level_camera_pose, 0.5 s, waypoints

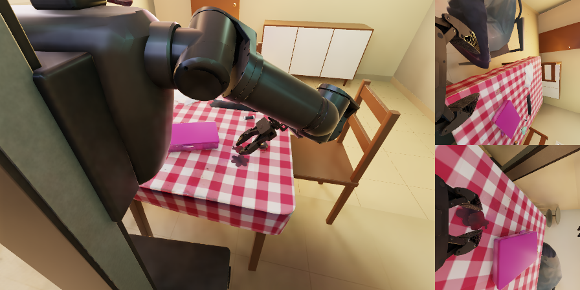R 92 574 688, -75 66 -8, -13 -3 99, 49. L -632 429 712, 45 57 69, 85 -4 -52, 92. Camera 631, 0 63 78, 100 0 0
R523644422425566492487497599049 L342607428545557569585496448092

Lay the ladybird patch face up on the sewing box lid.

R488632454414546524526498597048
